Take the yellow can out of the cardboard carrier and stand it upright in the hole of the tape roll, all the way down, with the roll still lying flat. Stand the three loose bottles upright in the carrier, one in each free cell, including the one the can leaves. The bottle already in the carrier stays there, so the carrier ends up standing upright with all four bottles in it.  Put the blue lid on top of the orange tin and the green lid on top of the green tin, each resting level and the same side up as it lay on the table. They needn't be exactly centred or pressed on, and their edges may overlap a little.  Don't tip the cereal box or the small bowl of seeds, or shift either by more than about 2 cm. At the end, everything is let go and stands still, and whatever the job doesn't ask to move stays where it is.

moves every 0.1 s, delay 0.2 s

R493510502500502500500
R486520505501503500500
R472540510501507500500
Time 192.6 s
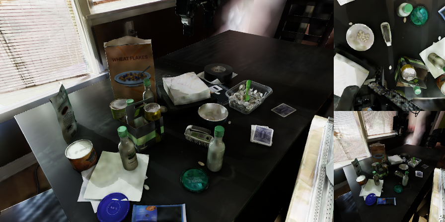C536 R519534378500600495439496421088e620445320

R460556513502510500500
R451570516502512499494
R447576518502513499494
R445578520502512498494
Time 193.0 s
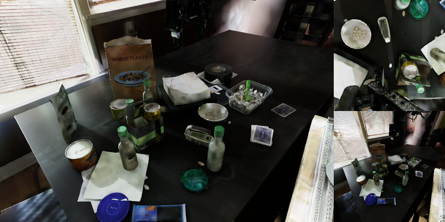C536 R512544381499600496434496425087e612445325

R443576523502511498500
R444571523502511499500
R446568522503511499500
R457555517503510499500
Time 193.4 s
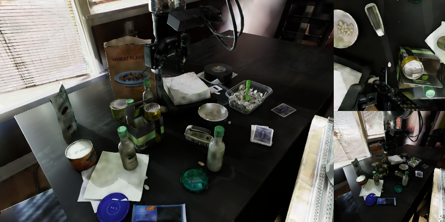C536 R500564384499600497427497432080e597448335

R467543513503509499500
R478524510502507500500
R486509509502504500500
R492499509503502500500
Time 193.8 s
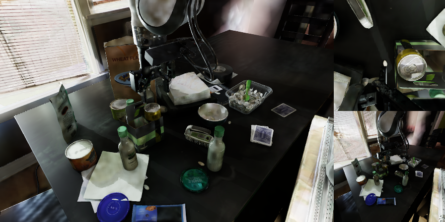C536 R488585388500600498420499440080e580456346

R495496508503502500500
R496496506
R497497505
R498498503
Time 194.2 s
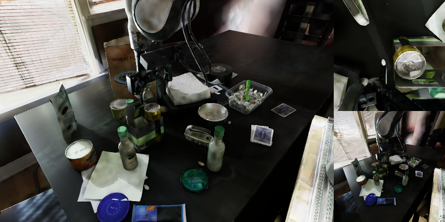C536 R486586389500600498419499442080e577458347

R499499502
hold
hold
hold
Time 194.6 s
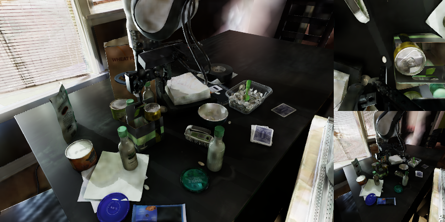C536 R485586390500600500418500443080e577458347

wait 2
R499510500
R498520501
R496529501
R494534502
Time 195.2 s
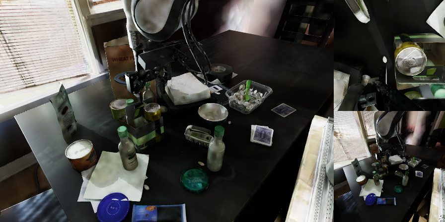C536 R485587390501600500418500443080e576458347

R494533502
R495530502
R496525502
R497522502
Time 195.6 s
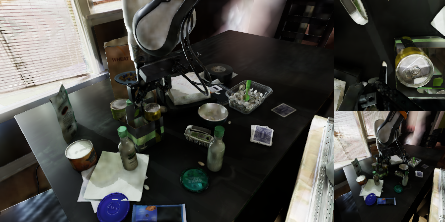C536 R485596390502600499418501443080e572461350

R497514502
R497507501
R497502501
R497499501
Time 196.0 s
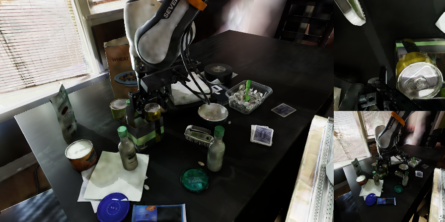C536 R485602390502600499418501443080e569464352

R497499501501500502460
R498499501501500502460
R499500501500500501460
R501500500500500501460
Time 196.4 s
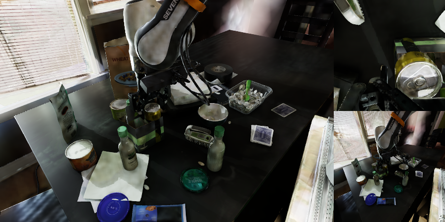C536 R485603390501600500418501443078e569465352

R501500500500500500460
R501500500500500500460
R501500500500500500460
R504492498500500500460
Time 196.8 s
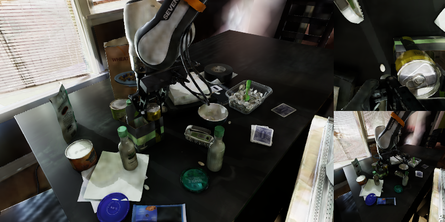C536 R484602390501600500418500443054e569465352

R507483497
R508468496
R508452496
R508438496
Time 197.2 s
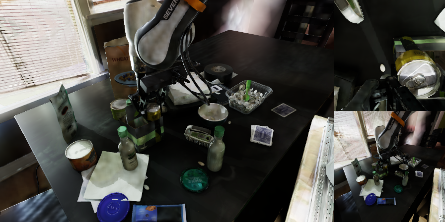C536 R484602390500600500418500443054e569464351

R509429495
R509426494
R508427493
R513426497497501500490
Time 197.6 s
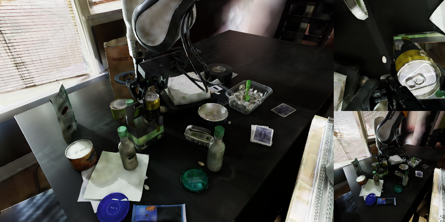C536 R484589391500600502418501443054e575459348

R518424501497503500490
R536436516497505500490
R553448529497505500490
R567469540496505500490
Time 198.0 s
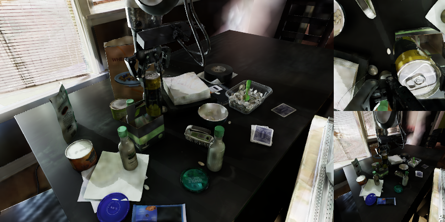C536 R486573392500600503417502444054e582454344

R576485544496504501490
R576495545495504501490
R573499545496503502490
R566498548497503503490
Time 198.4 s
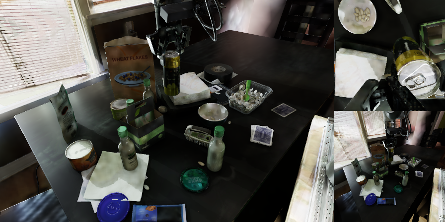C536 R505563408502600503413503451054e592450342

R560498551498503504490
R555497555498503504490
R551497559498503504490
R545499564498503504490
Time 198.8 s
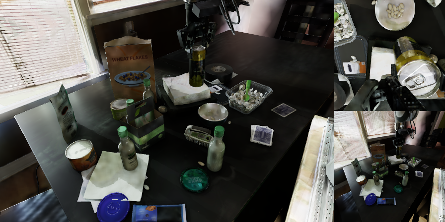C536 R525565424503600502411504455054e597449344

R540501571498503504490
R533503577498503503490
R530504582498503503490
R525504585498503503490
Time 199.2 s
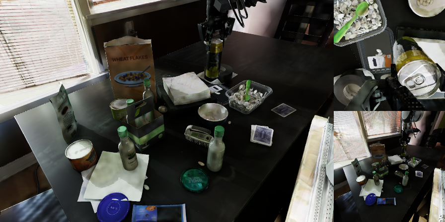C536 R546566445503600502408503461054e598451351

R523504587497503503490
R520504588496503502490
R517503590496502502490
R513506592497502503490
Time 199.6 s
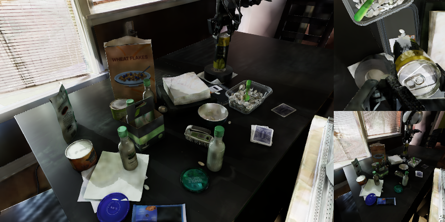C536 R558569470502600503406503467054e595458364

R510509593497502503490
R506523582497502503490
R502535570497502504490
R495537548497501504490
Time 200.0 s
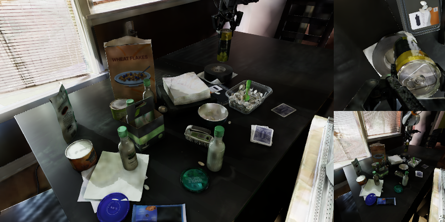C536 R567572495503600502404504473054e592472381

R490533530497500504490
R487516515497499504490
R486501507497498505490
R487490503498499505490
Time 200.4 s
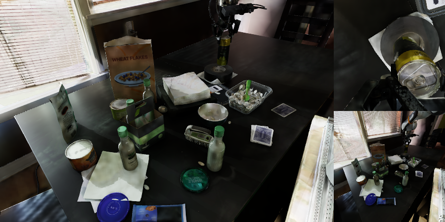C536 R570585508504600502403505476054e590488393

R489486501498499505490
R490487500497499505490
R491489498497499505490
R493492499498499505490
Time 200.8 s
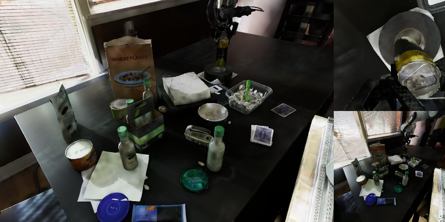C536 R569587510505600502403505476054e590491395

R496496500499498503490
hold
hold
hold
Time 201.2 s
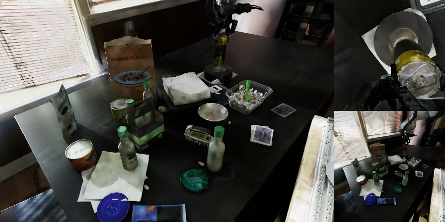C536 R567584510500600500403501476054e591491395

hold
hold
hold
hold
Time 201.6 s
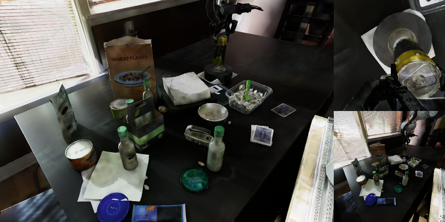C536 R567584510500600500403500475054e591492395

hold
R501505501
R501510501501501498490
R501515501
R501518502
R501520503
R500520503
R500520503
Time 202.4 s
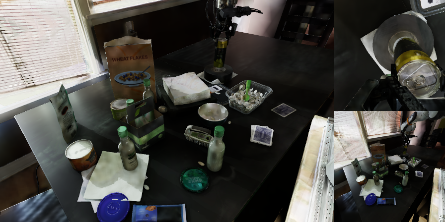C536 R567588509501600499403500475054e591493396

R499519503
R499520502
R499520501
R499521500
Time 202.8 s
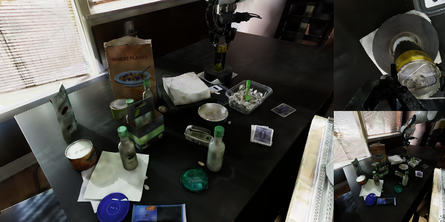C536 R567594509501600499403501475054e590496397

R499522500
R499521499
R499519499
R499513499
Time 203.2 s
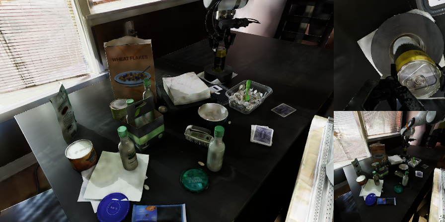C536 R567600509502600499403501474054e590498398

R499507500
R500503500
R499503500
R500502500
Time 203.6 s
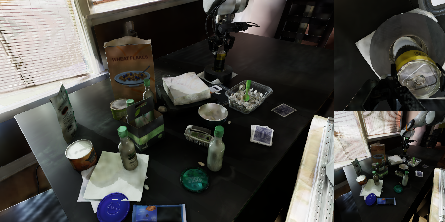C536 R567603509502600499403502474054e589500398

R500503500
R500503499
R500502497
R500502497
R500502496
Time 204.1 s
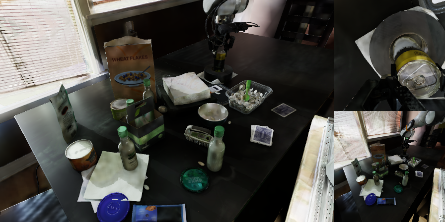C536 R567603510502600500403502474054e589500398

R500502496
R500502497
R500502497
R500502497
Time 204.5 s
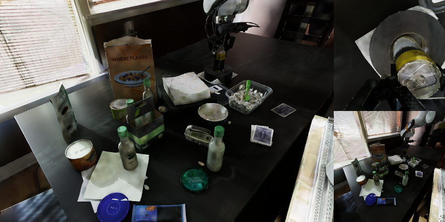C536 R567603510501600501403502475054e589499398

R500502497499500500524
R500502497499499500524
R500502497499499500524
R500500499499499500517
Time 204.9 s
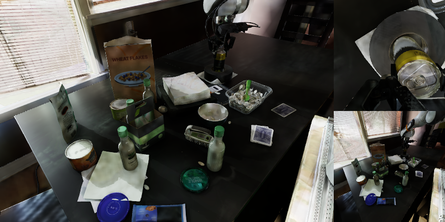C536 R567604510501600501403502476057e589499398

R500496503500500500509
R501494505
R501494505
R501495505
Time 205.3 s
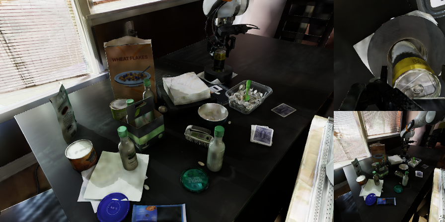C536 R567605508502600500403502475078e589499398

R502496504
R502498502
hold
hold
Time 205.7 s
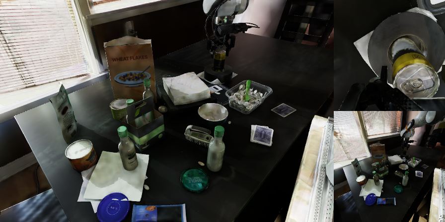C536 R567604509501600501403502475078e589499398

R500502499
R500502500
R500502500
R500502501
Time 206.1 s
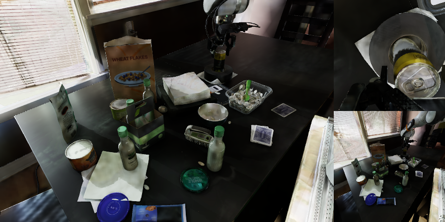C536 R567603509501600500403501476078e589499398

R500502501
R500502501
R500502501
hold
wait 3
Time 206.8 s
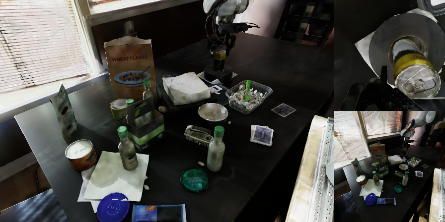C536 R567604509501600500403501475078e589499398

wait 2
R500488500
R500476500
R500457496
R499441490
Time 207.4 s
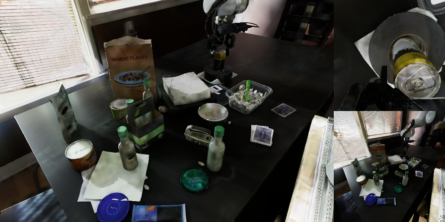C536 R567603510501600500403501475078e589499398

R494435467499502500500
R490436446499505499500
R484454419498507499494
R482470400498509498494
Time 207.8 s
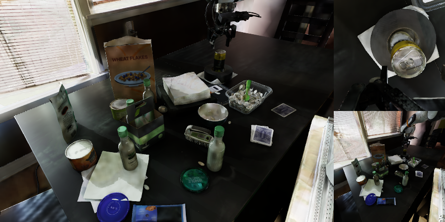C536 R565589510500600502403500476078e590492394

R478483391499510498493
R477490389500510498500
R472491391501510499500
R468490396501511500500
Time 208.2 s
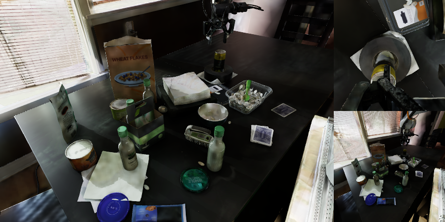C536 R556579489500600499401500485070e587474381

R461488404501511500500
R456488411502511500500
R448488422502511500494
R442489430503511500494
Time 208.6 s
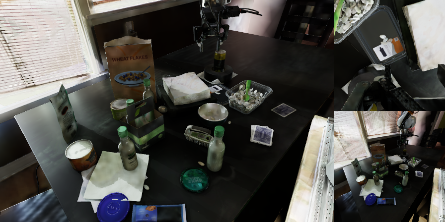C536 R542577463501600498400501496069e586462366

R435490441503511500493
R432491450503511500500
R428492461502511500500
R424492472502511500500
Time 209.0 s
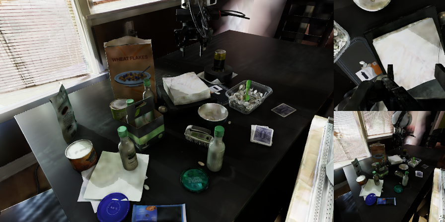C536 R521574443500600498400500507062e584458357

R420497482502511499500
R417503488501511498500
R428522493500511497496
R440538497500511497500
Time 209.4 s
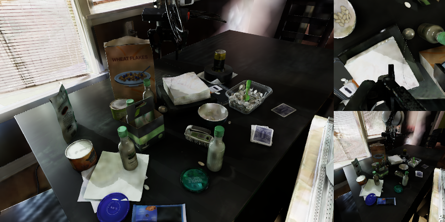C536 R500571433498600499401498517060e579459355

R463544501500509498495
R479541502500507498500
R489526503500504500500
R493511502
